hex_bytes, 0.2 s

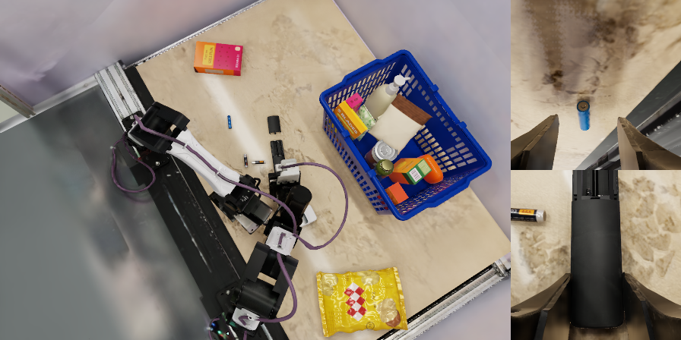R 73 1165 270, -10 48 87, 99 0 12, 38. L -103 1158 229, -15 98 13, -72 -2 -70, 44. Camera 1184, -1 97 24, 100 1 0

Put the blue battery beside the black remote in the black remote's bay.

800800800800800800FFF7FB8007FE8047FA7F5813
